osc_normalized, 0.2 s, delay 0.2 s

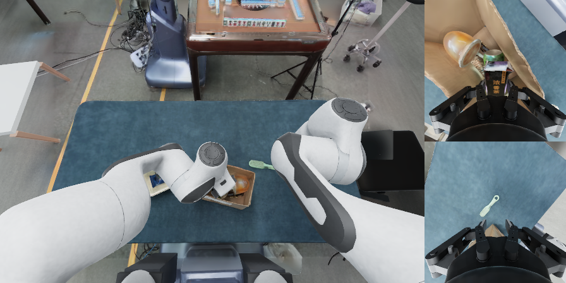R 455 -298 242, 1 0 -100, -85 -53 0, 47. L 401 -22 114, 0 1 -100, -63 78 0, 49. Camera 241 -22 890, 40 0 -92, 1 -100 1

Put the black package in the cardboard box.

[0.000, 0.000, 0.000, 0.000, 0.000, 0.000, -0.13, 0.002, 0.002, -0.001, 0.004, -0.001, -0.001, -0.27]
